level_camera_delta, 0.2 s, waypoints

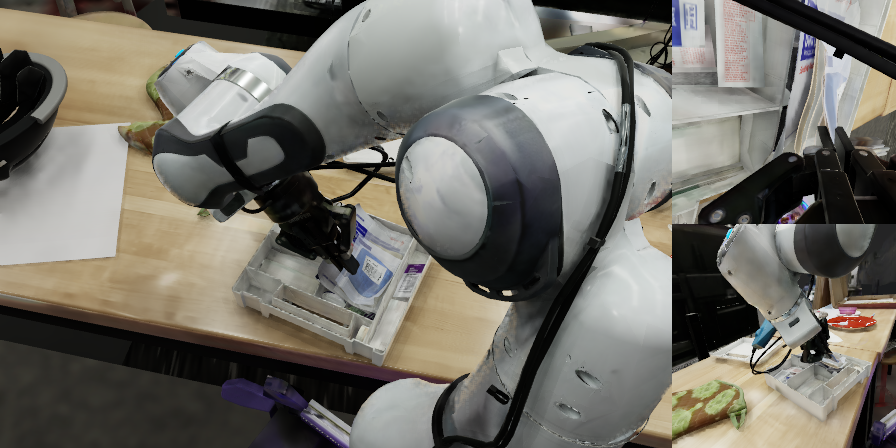R 15 788 522, 57 77 -29, 76 -63 -17, 8. Camera 867, 0 80 60, 100 0 0

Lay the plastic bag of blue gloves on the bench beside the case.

R503484494495499488492
